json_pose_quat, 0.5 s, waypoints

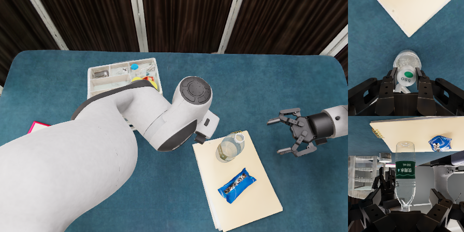R 454 -348 142, -18 95 -26, -98 -18 0, 85. L 498 -60 84, 6 6 -100, -88 48 -2, 30. Camera 246 -29 857, 36 -1 -93, -1 -100 1
{"right": {"position": [0.454, -0.348, 0.142], "rotation": [0.389, -0.609, 0.508, 0.470], "gripper": 0.085}, "left": {"position": [0.498, -0.060, 0.084], "rotation": [0.042, -0.512, 0.858, 0.012], "gripper": 0.030}}

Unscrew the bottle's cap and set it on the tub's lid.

{"left": {"position": [0.497, -0.061, 0.056], "rotation": [0.041, -0.517, 0.855, 0.011], "gripper": 0.000}}
